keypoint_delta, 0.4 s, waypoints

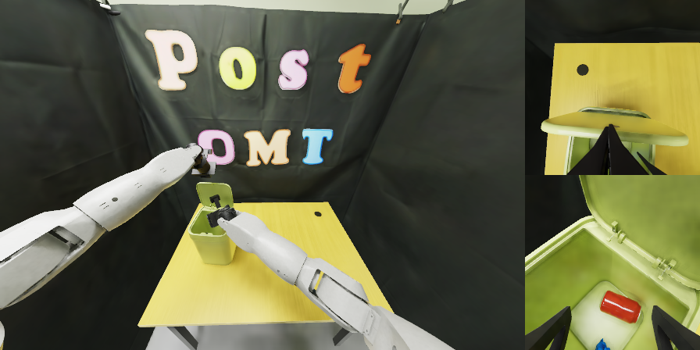R -233 585 553, -48 61 63, 80 0 60, 70. L -267 397 647, -1 82 58, 100 0 1, 0. Base. Camera 914, 0 52 86, 100 -1 0

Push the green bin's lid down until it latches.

R501491494497499497503497503 L497506507495500501504500501 B500500500
